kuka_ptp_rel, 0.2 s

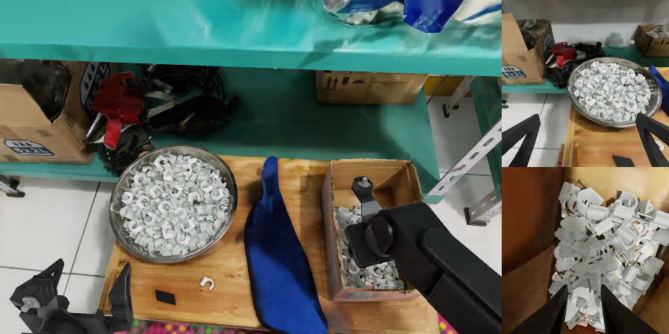R joints -56 29 77 -64 -76 -15 66, 528 -186 44, 6 12 -99, 31 -94 -10, 34. L joints -3 -6 2 113 5 1 -42, 437 238 165, 93 2 -38, 2 -100 -1, 99. Camera 340 -21 711, 46 6 -89, 8 -100 -3

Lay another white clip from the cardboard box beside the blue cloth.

R: PTP_REL {A1 -0.05, A2 0.10, A3 -0.05, A4 -0.15, A5 -0.01, A6 -0.19, A7 0.09}
R: GRIP(33.3)
L: GRIP(99.4)
